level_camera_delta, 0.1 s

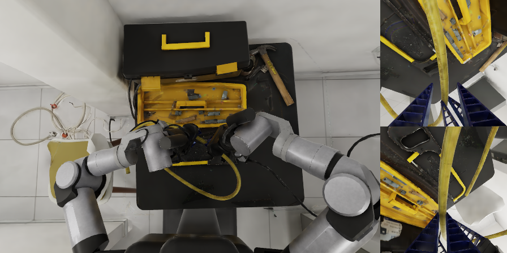R 24 944 35, -36 93 -10, -52 -29 -81, 13. L -18 947 57, 35 92 17, 47 -33 82, 43. Camera 1200, -4 99 10, 100 4 0

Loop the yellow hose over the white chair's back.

R500500500500500500487 L502507501500500500494
